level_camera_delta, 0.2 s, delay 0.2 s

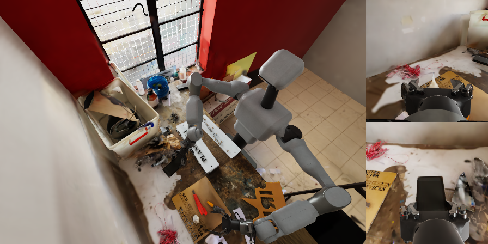R -58 1132 318, -43 78 -46, -68 5 73, 75. L 145 1044 -26, -90 42 11, 12 0 99, 88. Camera 1193, 0 86 52, 100 0 0

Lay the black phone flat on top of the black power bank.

R517494526475491488485 L500500500500500500501
